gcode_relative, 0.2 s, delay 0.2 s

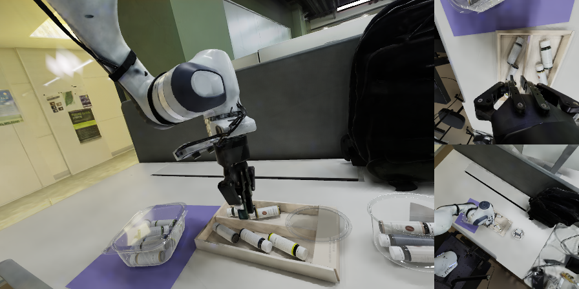R 520 -134 73, -16 -10 -98, 99 -2 -16, 20. Camera 154 -334 341, 82 52 -24, 48 -85 -22

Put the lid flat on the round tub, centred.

G91 G1 X9.9 Y-5.0 Z0.3 A-1.1 B3.9 C7.1 S20.1
